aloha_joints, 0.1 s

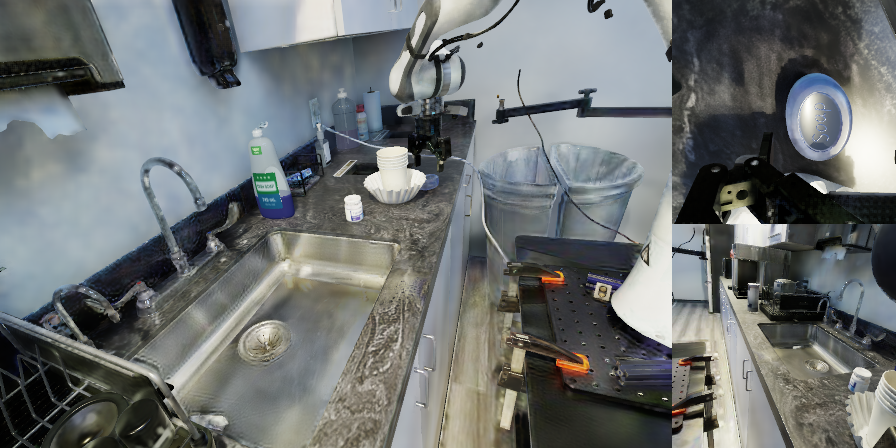R joints -23 33 -27 -107 20 134 -117, 429 -460 58, -1 2 -100, -82 57 2, 87. Camera 286 526 430, 39 -79 -47, -92 -37 -14
[-0.393, 0.572, -0.466, -1.873, 0.356, 2.347, -2.034, 0.99]

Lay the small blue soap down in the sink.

[-0.417, 0.643, -0.434, -1.864, 0.387, 2.429, -2.060, 0.99]
